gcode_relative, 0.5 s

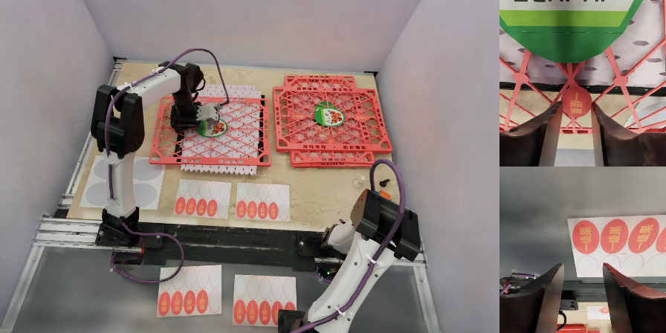R -196 -183 60, -1 -2 -100, 3 100 -2, 43. L 386 209 57, -1 1 -100, -100 -5 1, 32. Camera -180 -47 867, 46 0 -89, 5 -100 2

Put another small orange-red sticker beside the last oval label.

T1 G91 G1 X0.0 Y0.0 Z0.0 A0.0 B0.0 C0.0 S44.1
T2 G91 G1 X5.4 Y0.2 Z-1.4 A-0.2 B-0.1 C-0.5 S20.6
